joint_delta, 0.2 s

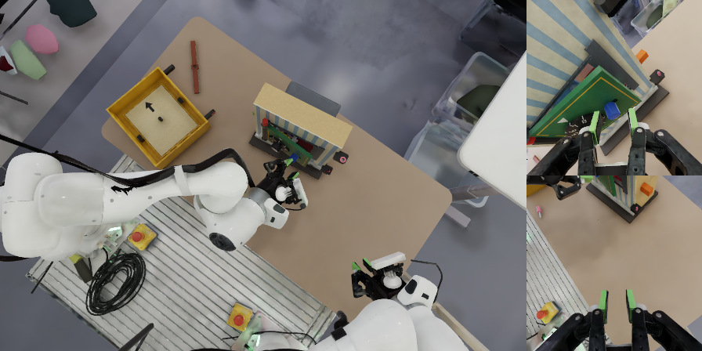R joints -54 -38 28 -132 49 91 -86, 424 -386 307, 20 48 -86, 81 -58 -14, 23. L joints -39 9 -10 -110 73 141 -61, 542 -77 229, 81 -6 -58, -39 -80 -45, 36. Camera 361 -111 1267, 11 8 -99, 59 -81 0

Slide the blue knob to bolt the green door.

R500500500500500500500499 L471516502494585439421501
